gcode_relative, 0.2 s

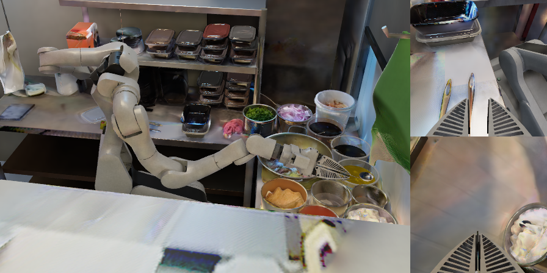R 750 -404 267, 90 -38 -21, -36 -39 -85, 3. L 15 389 71, 62 -31 -72, -44 -90 1, 29. Camera 105 -1482 1219, 11 82 -56, 99 -13 0

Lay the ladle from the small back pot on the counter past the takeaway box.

T1 G91 G1 X-17.3 Y15.4 Z15.2 A-1.4 B-1.6 C4.1 S0.0
T2 G91 G1 X9.5 Y-16.1 Z5.1 A-1.2 B-1.8 C-0.8 S40.1
